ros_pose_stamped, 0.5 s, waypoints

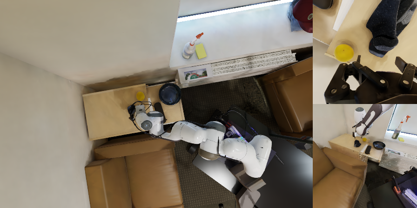R 807 225 83, 46 -5 -89, 10 100 -1, 89. Camera 624 148 1579, 5 -4 -100, -81 -58 -2
pose: {position: {x: 0.8066, y: 0.2250, z: 0.0827}, orientation: {x: 0.046, y: 0.971, z: -0.016, w: 0.235}}
gripper: {position: 0.0893}

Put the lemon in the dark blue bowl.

pose: {position: {x: 0.8019, y: 0.1050, z: 0.1025}, orientation: {x: -0.029, y: 0.970, z: -0.004, w: 0.241}}
gripper: {position: 0.0896}
